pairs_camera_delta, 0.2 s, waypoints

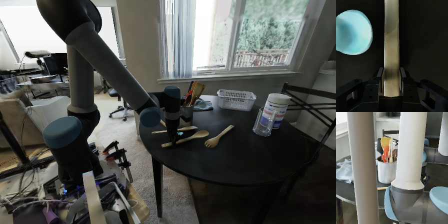R 25 161 743, 2 89 45, 39 40 -82, 22. Camera 509, -3 -89 -45

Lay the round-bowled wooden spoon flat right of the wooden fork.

position x=+57 y=-25 z=-68 rotation rx=-0.1 ry=-2.3 rz=-1.3 grip=-22
